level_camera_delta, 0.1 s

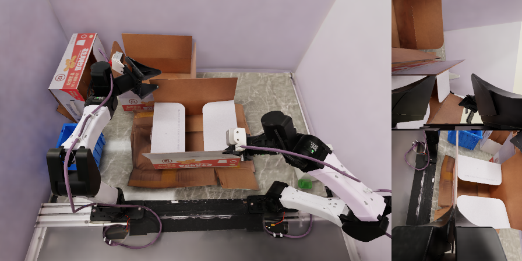R 116 655 307, -88 47 8, -6 -28 96, 2. L -126 626 581, 72 15 67, 24 -97 -4, 83. Camera 943, 3 86 50, 100 -4 0

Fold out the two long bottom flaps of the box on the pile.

R498502500499499499498 L495504513500495501499
